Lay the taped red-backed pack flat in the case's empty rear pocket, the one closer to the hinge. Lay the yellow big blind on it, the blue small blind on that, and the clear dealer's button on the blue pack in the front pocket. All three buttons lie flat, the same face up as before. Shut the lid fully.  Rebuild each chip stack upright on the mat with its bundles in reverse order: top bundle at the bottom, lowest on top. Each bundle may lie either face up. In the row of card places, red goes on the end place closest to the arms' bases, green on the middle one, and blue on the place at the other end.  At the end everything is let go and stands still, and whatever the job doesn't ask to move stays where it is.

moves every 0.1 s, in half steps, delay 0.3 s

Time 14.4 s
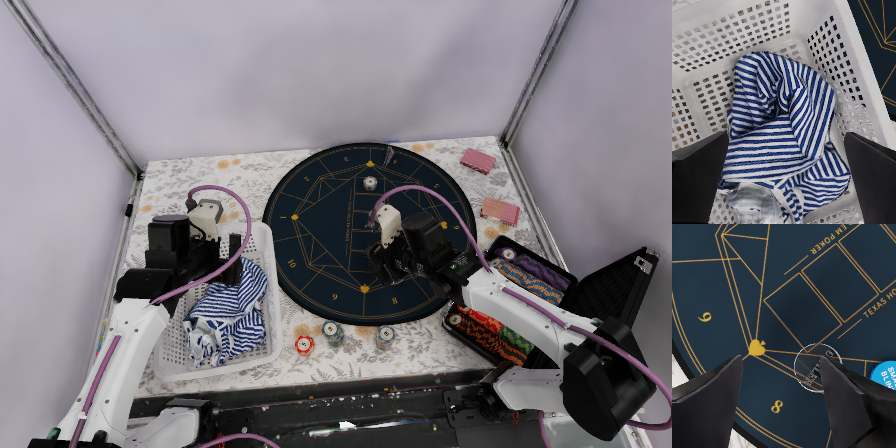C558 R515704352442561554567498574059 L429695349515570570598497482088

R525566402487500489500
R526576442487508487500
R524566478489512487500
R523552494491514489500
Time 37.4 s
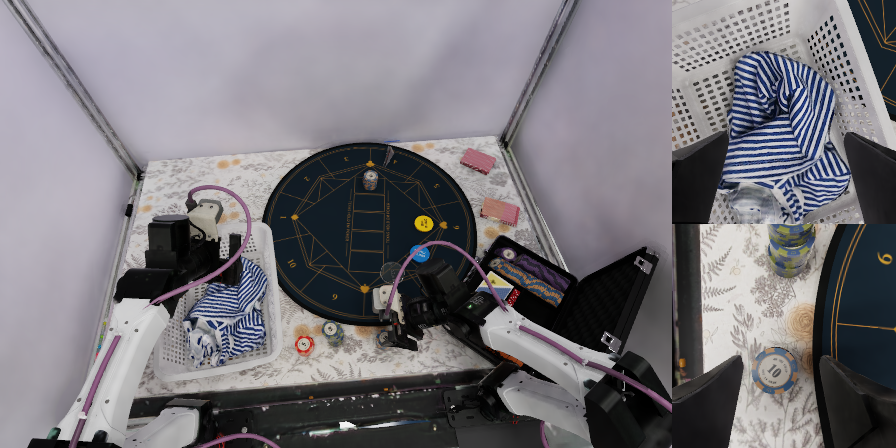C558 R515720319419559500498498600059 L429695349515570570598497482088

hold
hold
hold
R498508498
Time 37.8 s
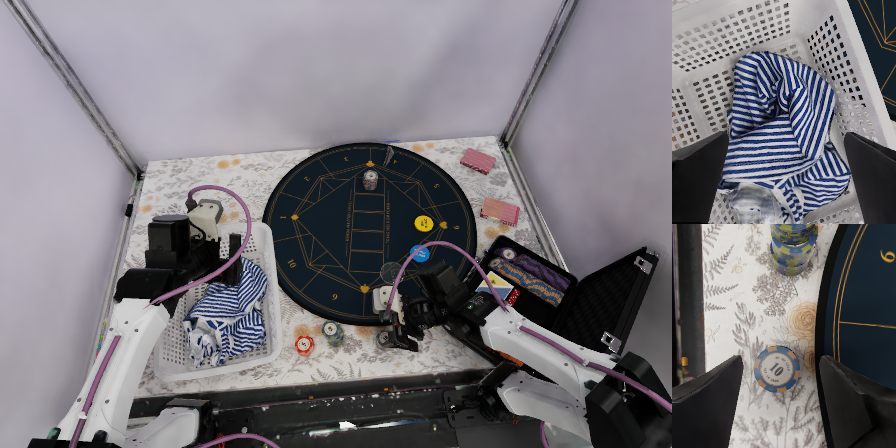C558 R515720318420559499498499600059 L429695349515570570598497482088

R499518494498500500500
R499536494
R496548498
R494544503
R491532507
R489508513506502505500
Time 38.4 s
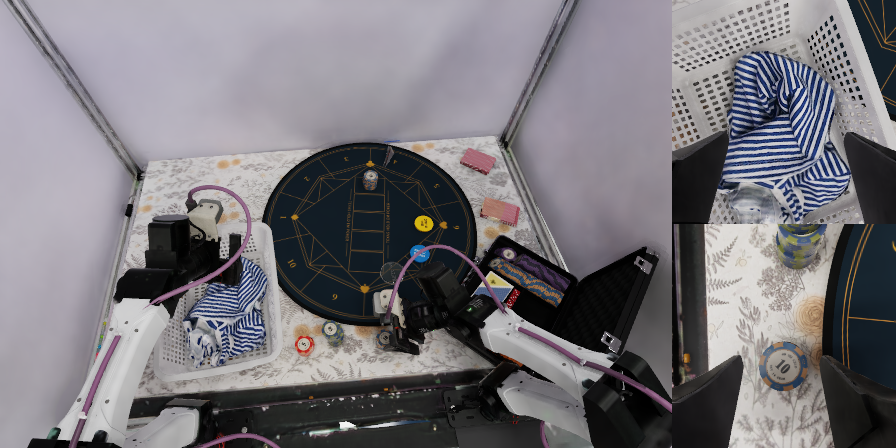C558 R516723317420560498498501600059 L429695349515570570598497482088

R487498513505502507500
R491498509
R493500507
R494502503
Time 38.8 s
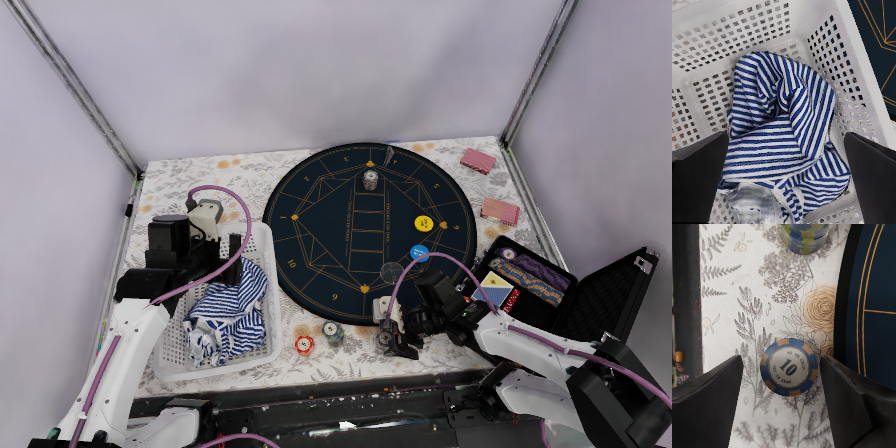C558 R517729316420561498498501600059 L429695349515570570598497482088

R496500504
R496502502
hold
hold
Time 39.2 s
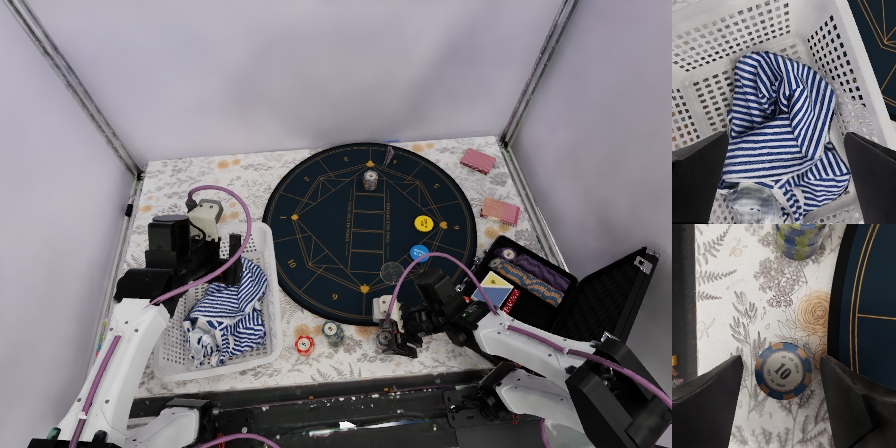C558 R516728317420559499498499600059 L429695349515570570598497482088

hold
hold
hold
R500500500500500498466
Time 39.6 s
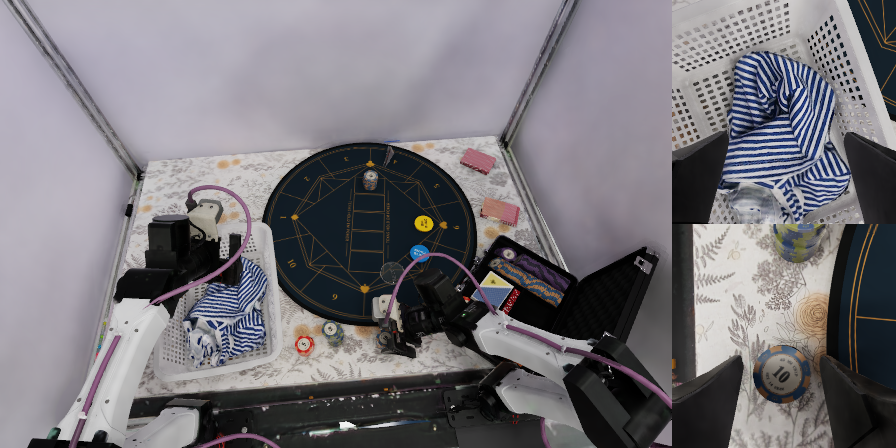C558 R515728317419559499498500600059 L429695349515570570598497482088

R500500500500500498466
R502500502500500498475
R502500502500500498487
R502500502500500498487
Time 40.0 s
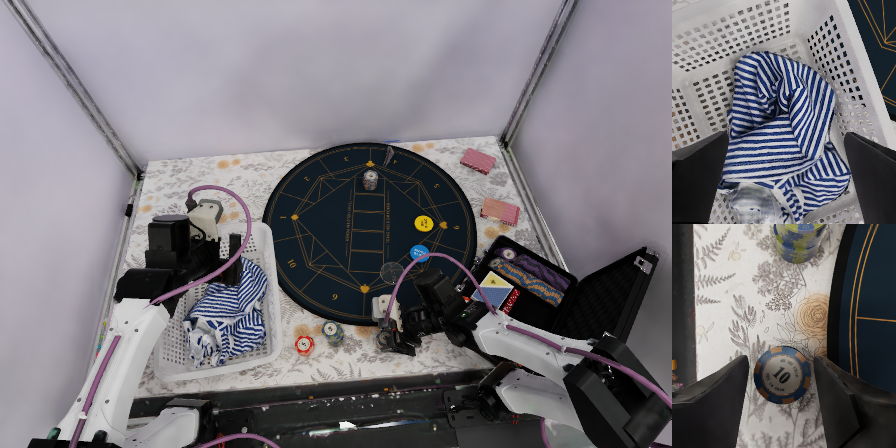C558 R515728317419559499499500600051 L429695349515570570598497482088

R502500502500500498487
R502486504
R502474504
R500454538500508498490
R497438572504514500490
R494430628508526503490
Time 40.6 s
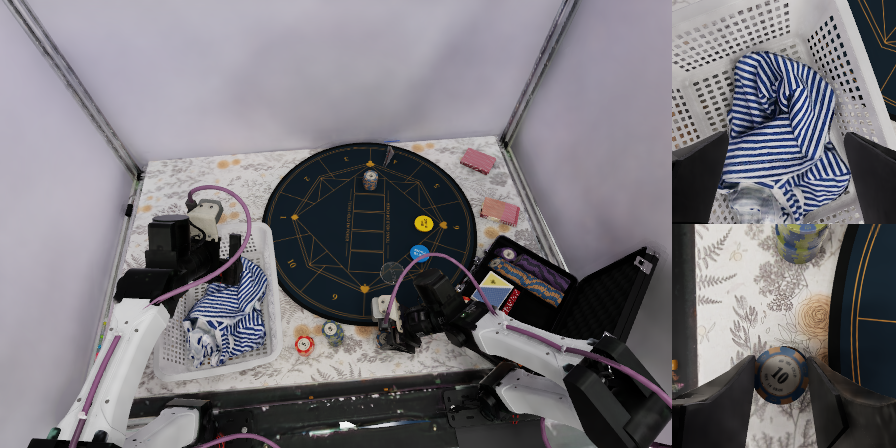C558 R515728317420559498498501600040 L429695349515570570598497482088

R495438660508534503490
R498452673506544503490
R497456679506550503490
R496452684508558503490
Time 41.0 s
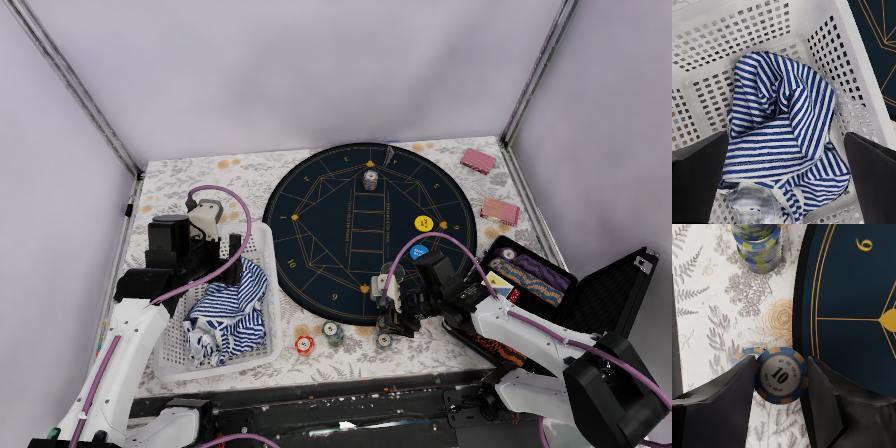C558 R515722328420560504507502600040 L429695349515570570598497482088

R493446696512564503490
R494444706514570503490
R498444709514574505490
R502446711514576505490
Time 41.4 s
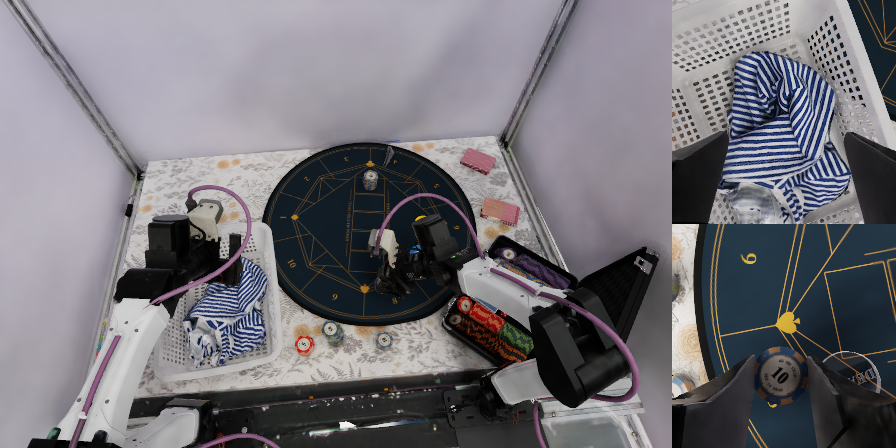C558 R516719352425563521530504595040 L429695349515570570598497482088

R506446710514578505490
R508444712514576505490
R510444710514576505490
R514448706514572505490
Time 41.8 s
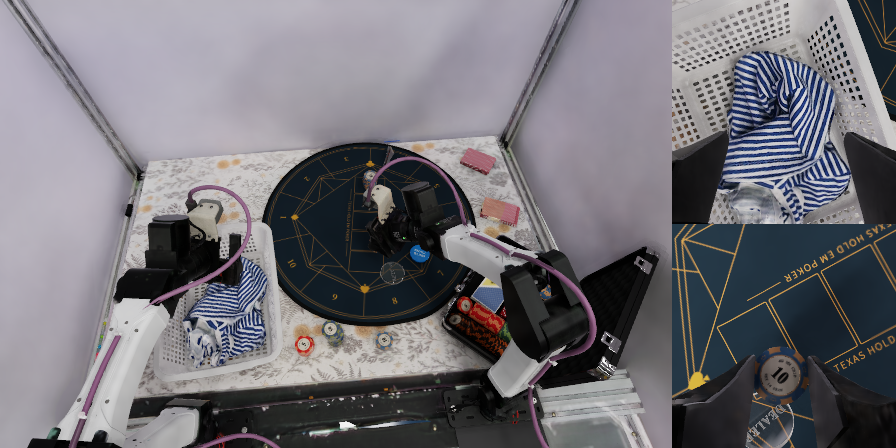C558 R514716379436564543558503581040 L429695349515570570598497482088

R519456699510568505490
R523468677506560503490
R525476661506552503490
R527504613504538500490
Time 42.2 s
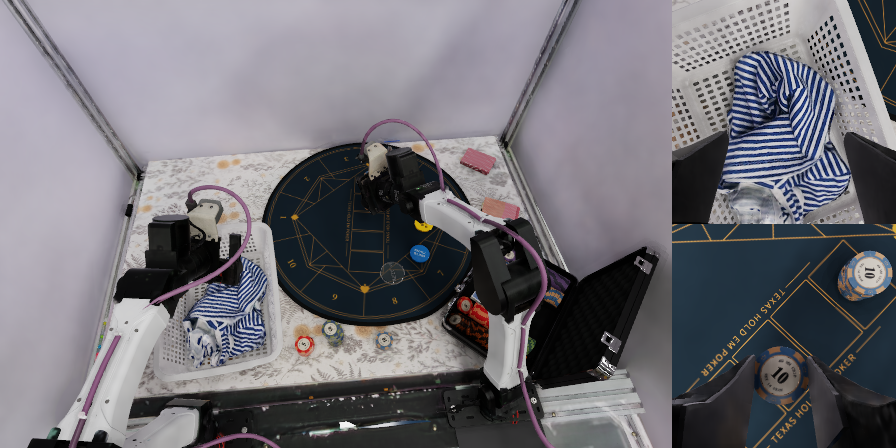C558 R513713409453562563580500560040 L429695349515570570598497482088

R527528575504528500490
R525532537502520500490
R518516526506514501490
R516494524510512501490
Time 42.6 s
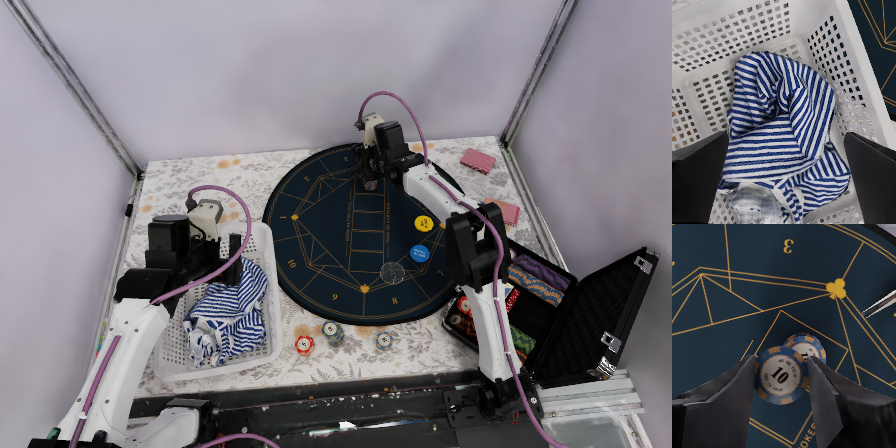C558 R513714431466561572591500542040 L429695349515570570598497482088

R514494523510510501490
R514494521508510501490
R514494521508508501490
R514494519508508501490
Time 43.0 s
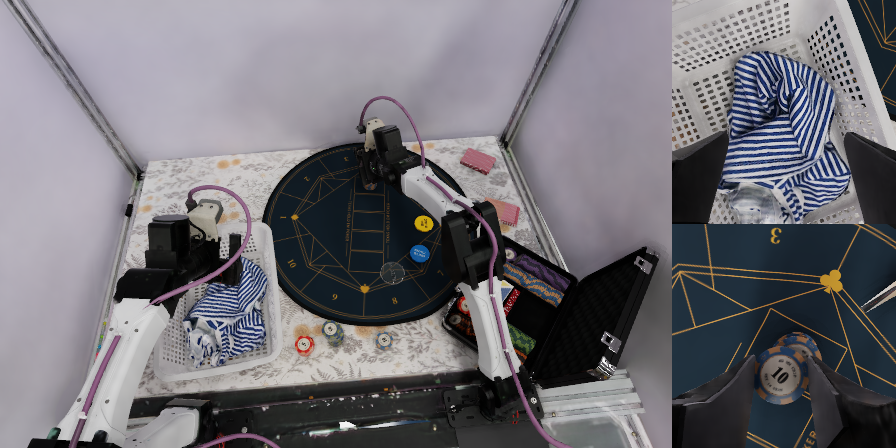C558 R514718432469562572592501539040 L429695349515570570598497482088

R512494519508508501490
R512494517506508501490
R511494513506506501490
R509494509
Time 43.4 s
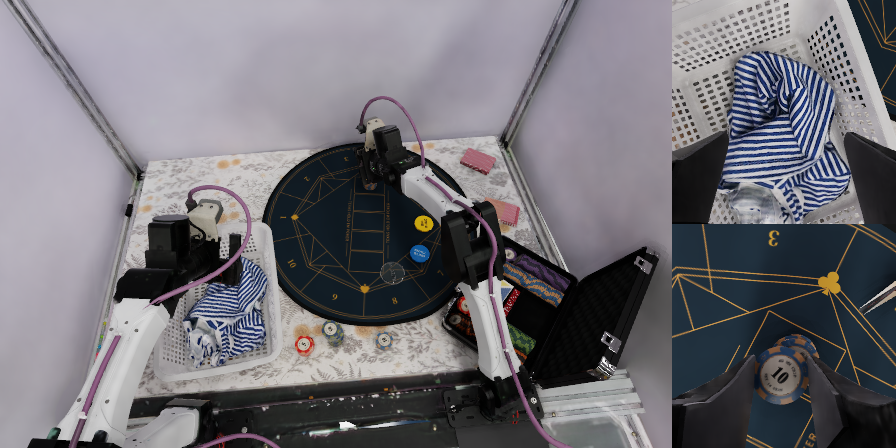C558 R514718433470561573592500538040 L429695349515570570598497482088

R506494505
R500494502
R496496500
R494494497
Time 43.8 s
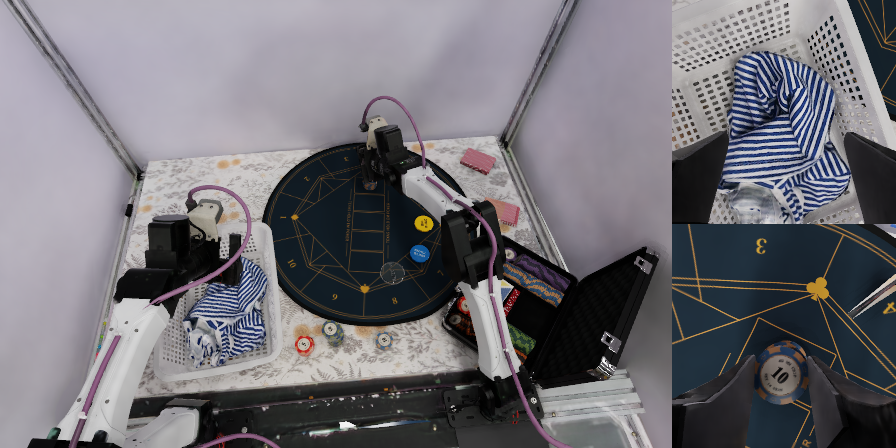C558 R516718435472560575594499535040 L429695349515570570598497482088

R494496497
R494496497
R494496497
R494496497
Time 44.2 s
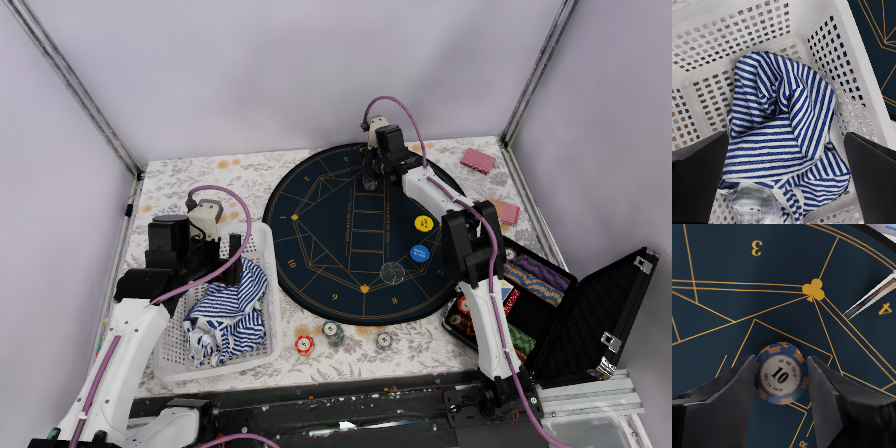C558 R517718435473559576594499535040 L429695349515570570598497482088

R494496497
R496496498
R498496498
R498496498500498500521
R498496500500498500521
R498496500500500500518
R500496500
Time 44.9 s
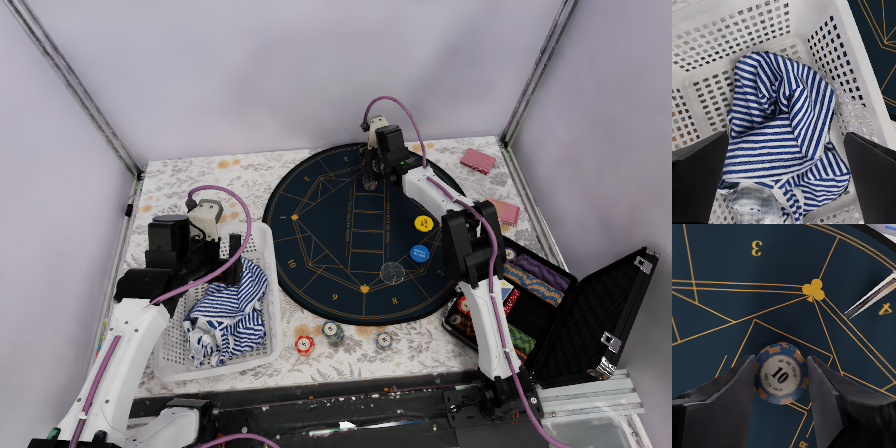C558 R517718435473559576594499535040 L429695349515570570598497482088

R500480500
R500462500
R500440498
R500416500
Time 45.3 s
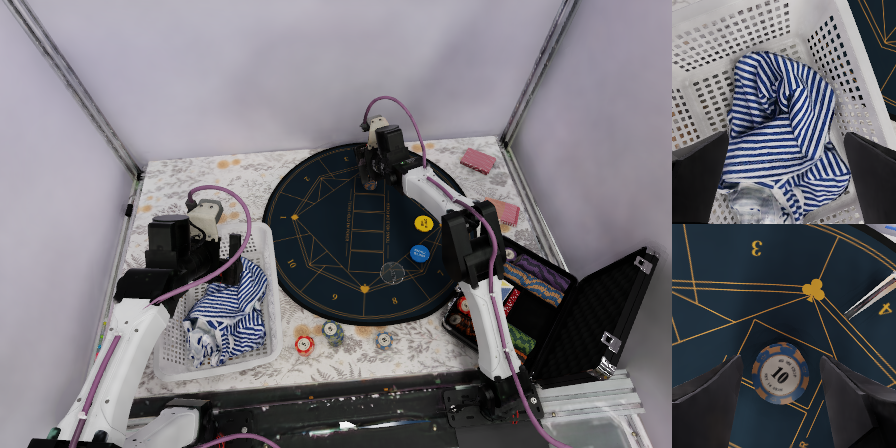C558 R517718435473559576594499535060 L429695349515570570598497482088

R501424472502494500500
R502442442500488500500
R503470386498476500500
R498474357502462500500
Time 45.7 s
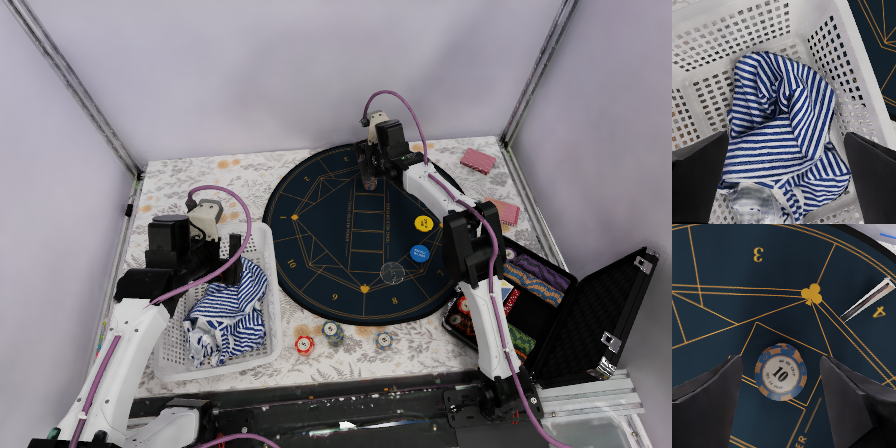C558 R517714436472559576594499535060 L429695349515570570598497482088

R489474336508446501500
R478464335514436503500
R474468335518426506500
R474478331516418506500
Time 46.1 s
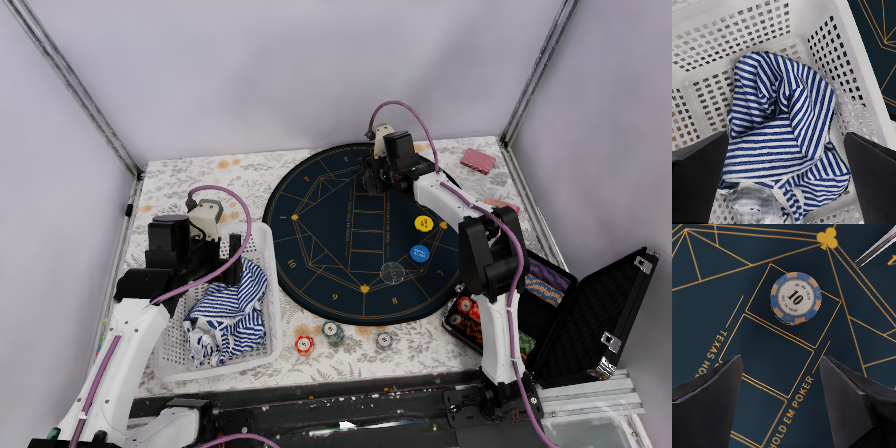C558 R520714418467565569591501542060 L429695349515570570598497482088

R475488325514412505500
R475496321512408503500
R477504315510408503500
R480510307508406503500
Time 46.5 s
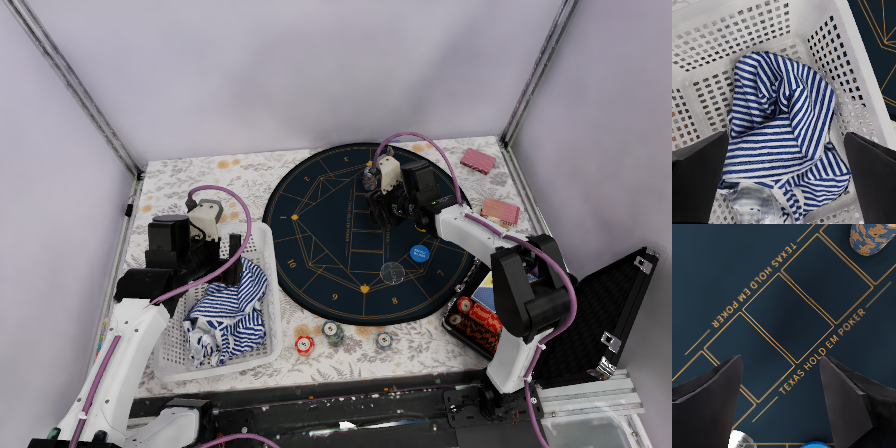C558 R519713391447563556574501568060 L429695349515570570598497482088

R483520295502408502500
R488528290498412502500
R492534286496418502500
R496538287494424501500
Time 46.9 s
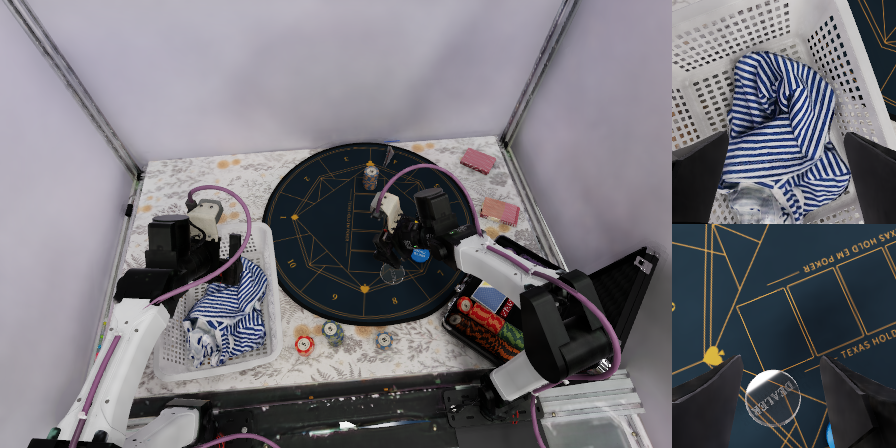C558 R517712365428560535542498591060 L429695349515570570598497482088

R500542309494436501500
R502546333492448501500
R503546384492466499500
R503546424490478499500
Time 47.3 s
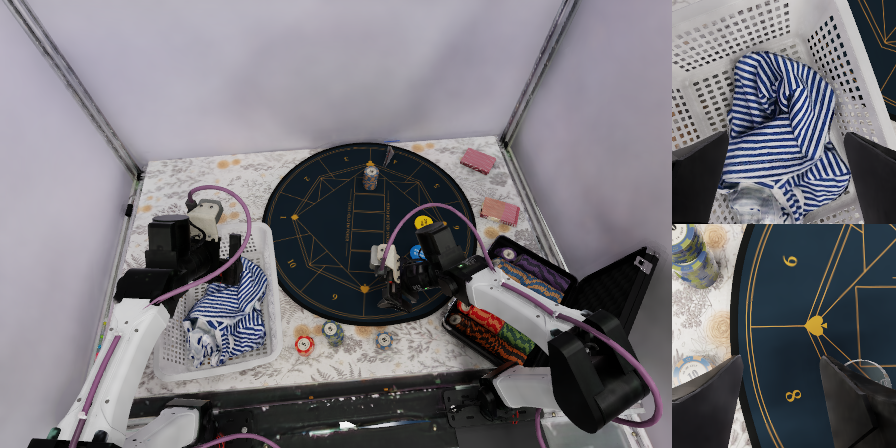C558 R515716336420560507506496600060 L429695349515570570598497482088

R502530460492486501500
R500516478496490502500
R498508482496490502500
R498508482494492501500
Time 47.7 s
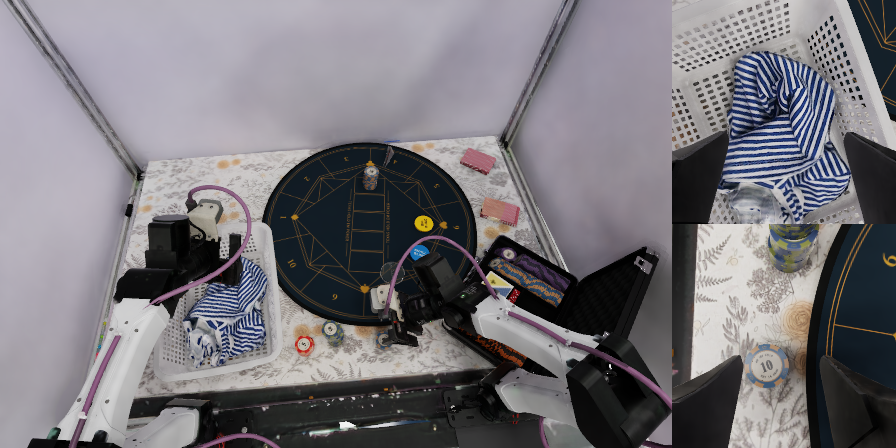C558 R515722320421560494491497600060 L429695349515570570598497482088

R500510480492492501500
R500510480492492501500
R502510480492492501500
R502506484494494499500
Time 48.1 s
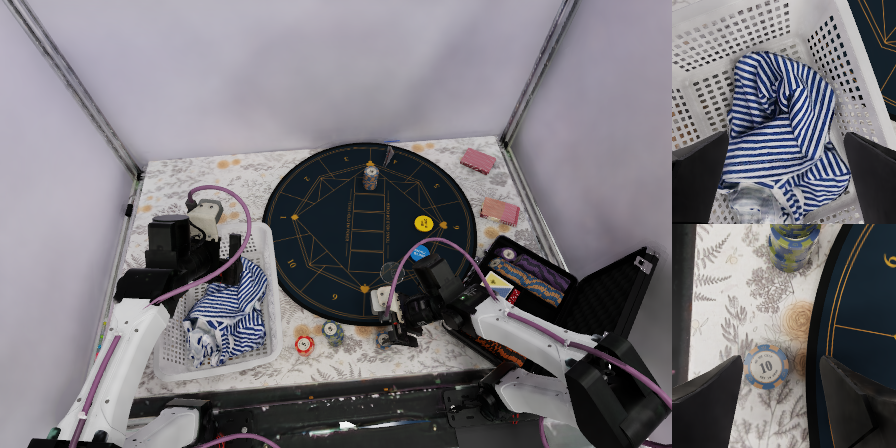C558 R515723320420560494490496599060 L429695349515570570598497482088

R501504488
R503502492
R503502494
R502502496
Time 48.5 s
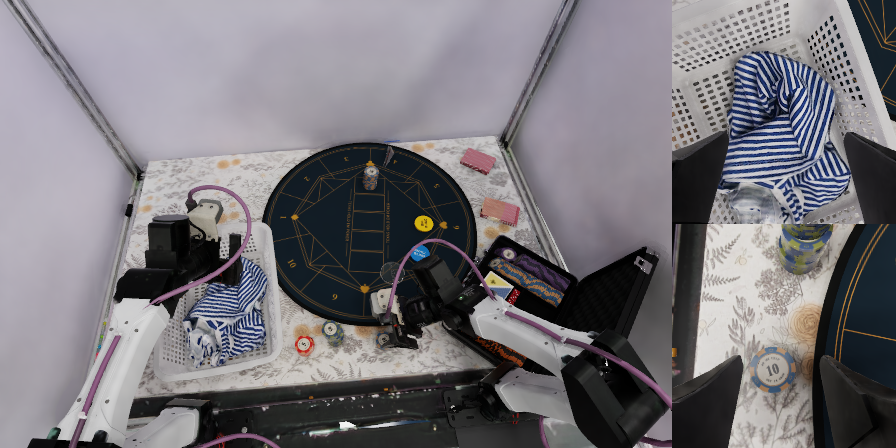C558 R515724318420559491487498599060 L429695349515570570598497482088

R502502500
hold
hold
hold
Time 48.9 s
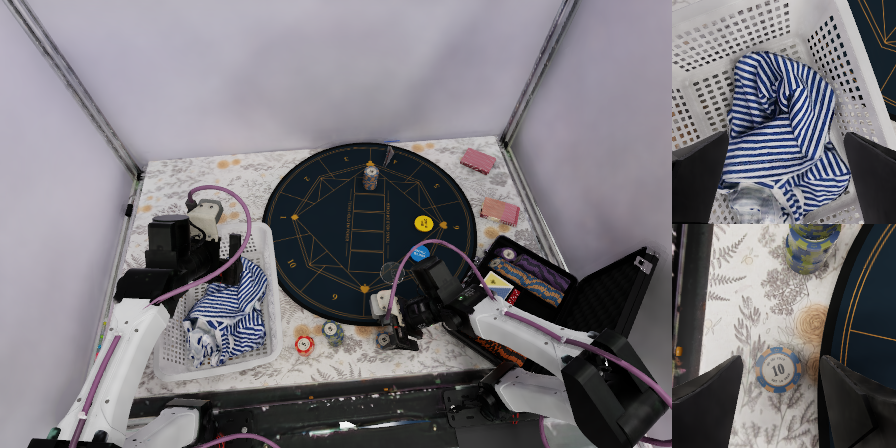C558 R515724317420559489486499599060 L429695349515570570598497482088

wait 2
R500508500
R500518498
R500536498
R498550500
R495542506
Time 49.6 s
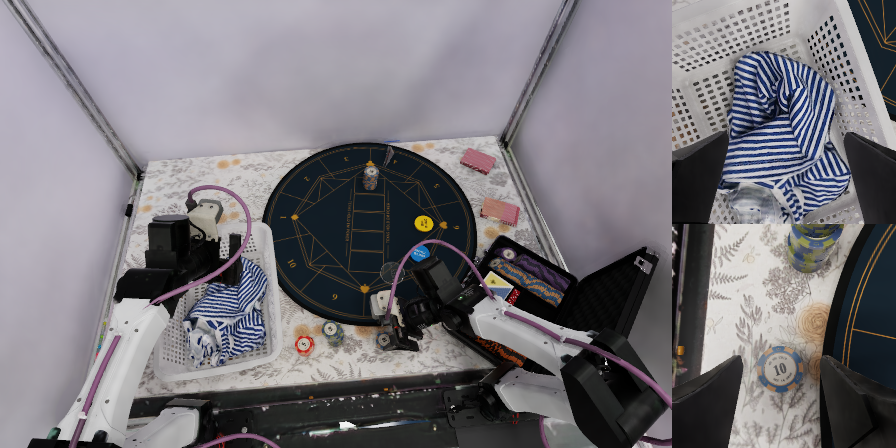C558 R515724317420560489486500599060 L429695349515570570598497482088

R491528511506500505500
R489508515508502505500
R491500513508502505500
R493498509506502505500
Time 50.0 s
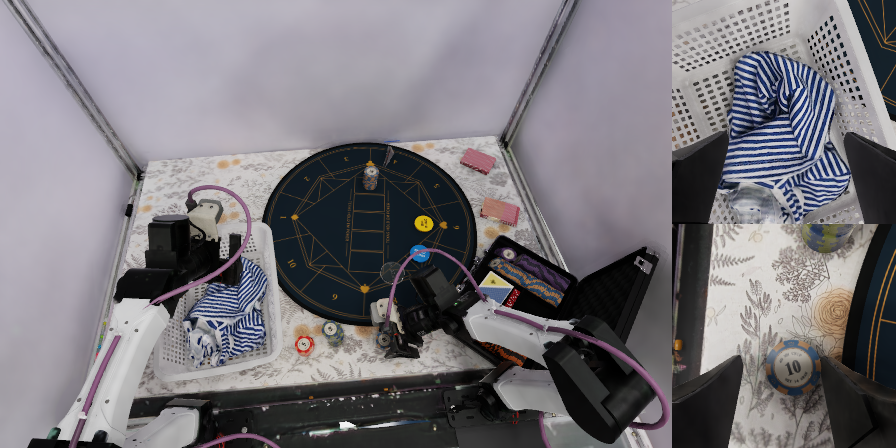C558 R516732315422561486486503599060 L429695349515570570598497482088

R495498508
R497498506
R498498504
hold
